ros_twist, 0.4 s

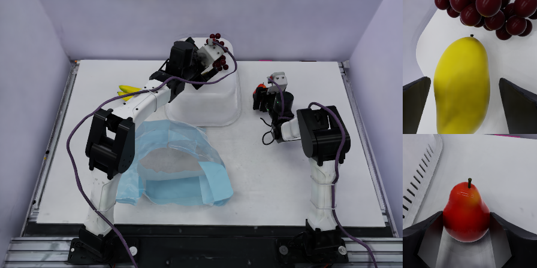R 567 -214 41, 96 20 -22, 19 -98 -5, 57. L 579 42 192, 82 -38 -42, -56 -64 -52, 83. Camera -168 12 974, 51 1 -86, 0 -100 -1

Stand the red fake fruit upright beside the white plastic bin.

right_twist: {linear: {x: 0.042, y: -0.011, z: -0.017}, angular: {x: 0.01, y: -0.20, z: 0.02}}
right_gripper: {position: 0.016}
left_twist: {linear: {x: 0.000, y: 0.000, z: 0.000}, angular: {x: 0.00, y: 0.00, z: 0.00}}
left_gripper: {position: 0.084}
